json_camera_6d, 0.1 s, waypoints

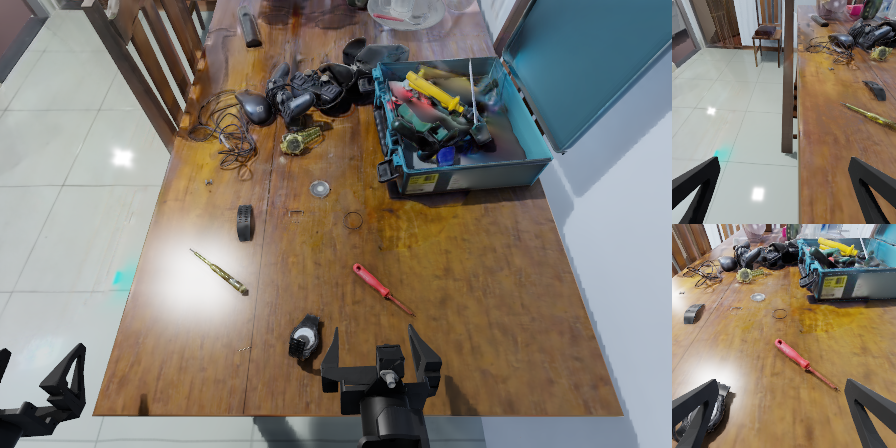R 53 154 481, -4 -64 77, 100 -4 2, 99. L -401 179 470, -5 -64 76, 100 -7 2, 99. Base. Camera 611, 0 -49 -87
{"right": {"position": [0.053, 0.154, 0.481], "rotation": [-0.016, -0.769, -0.639, 0.999, -0.037, 0.020], "gripper": 0.099}, "left": {"position": [-0.401, 0.179, 0.470], "rotation": [-0.040, -0.763, -0.645, 0.998, -0.066, 0.016], "gripper": 0.099}, "base": [0.000, 0.000, 0.000]}

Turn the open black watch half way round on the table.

{"right": {"position": [0.053, 0.154, 0.481], "rotation": [-0.016, -0.769, -0.638, 0.999, -0.037, 0.020], "gripper": 0.099}, "left": {"position": [-0.401, 0.179, 0.470], "rotation": [-0.040, -0.763, -0.645, 0.998, -0.066, 0.016], "gripper": 0.099}, "base": [0.014, 0.003, 0.000]}
